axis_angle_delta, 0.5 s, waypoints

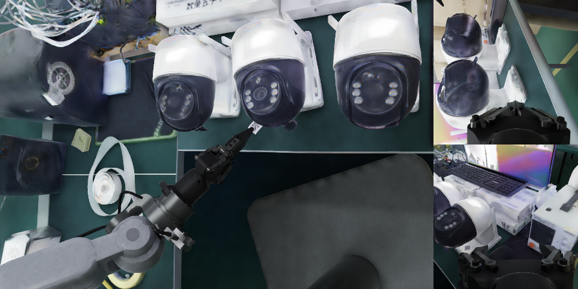R 292 -448 190, 74 31 -60, 38 -92 -1, 89. L 371 -38 46, 47 -80 -37, -19 32 -93, 0. Camera 209 -290 693, 22 44 -87, -27 -83 -49

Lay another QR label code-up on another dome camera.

left position: 1.4 -3.5 -0.6; rotation: -0.95 -0.20 0.25 0.4; gripper: 0.0
